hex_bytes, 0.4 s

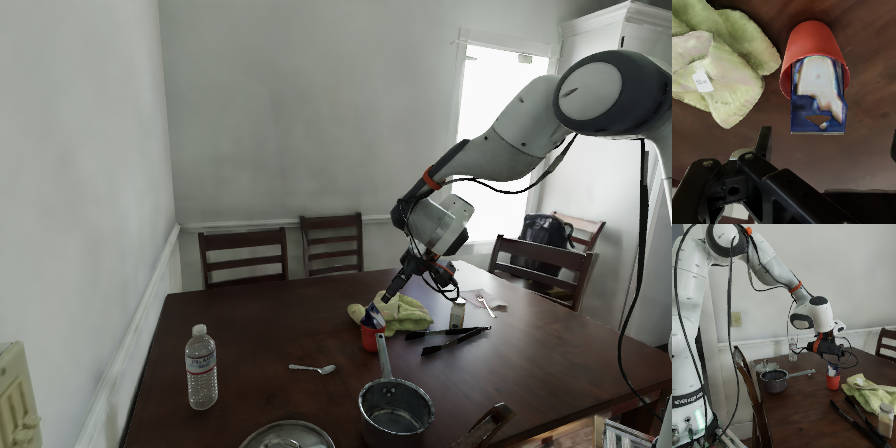R 165 407 883, -45 87 22, -44 1 -90, 86. Camera 590, 1 22 98, 100 -3 0

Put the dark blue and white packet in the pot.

7B07EEA5A82A80084D074
